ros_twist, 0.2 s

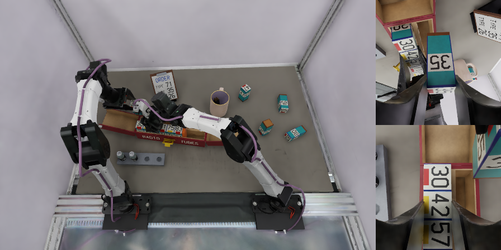R 331 232 93, 13 81 -57, 99 -16 -1, 35. L 383 285 189, 22 -25 -94, 95 -16 27, 36. Camera -157 10 965, 49 4 -87, 0 -100 -5

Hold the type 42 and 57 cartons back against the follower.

right_twist: {linear: {x: -0.003, y: -0.078, z: -0.003}, angular: {x: 0.00, y: 0.00, z: 0.00}}
right_gripper: {position: 0.024}
left_twist: {linear: {x: 0.000, y: 0.000, z: 0.000}, angular: {x: 0.00, y: 0.00, z: 0.00}}
left_gripper: {position: 0.024}
